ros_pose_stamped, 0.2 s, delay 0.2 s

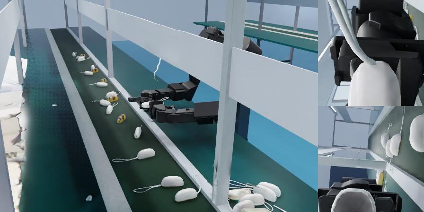R 488 -32 150, 34 94 -1, 9 -5 -99, 14. L 453 -26 158, -2 -100 0, 2 -1 -100, 29. Camera 1038 1681 808, -33 -88 -34, -94 35 0
right_pose: {position: {x: 0.4877, y: -0.0324, z: 0.1498}, orientation: {x: -0.707, y: 0.087, z: -0.158, w: 0.684}}
right_gripper: {position: 0.0140}
left_pose: {position: {x: 0.4527, y: -0.0259, z: 0.1582}, orientation: {x: 0.014, y: 0.705, z: -0.709, w: 0.002}}
left_gripper: {position: 0.0293}

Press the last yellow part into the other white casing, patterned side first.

right_pose: {position: {x: 0.4854, y: -0.0585, z: 0.1492}, orientation: {x: -0.707, y: 0.088, z: -0.156, w: 0.684}}
right_gripper: {position: 0.0148}
left_pose: {position: {x: 0.4534, y: -0.0207, z: 0.1622}, orientation: {x: 0.007, y: 0.688, z: -0.726, w: 0.023}}
left_gripper: {position: 0.0164}
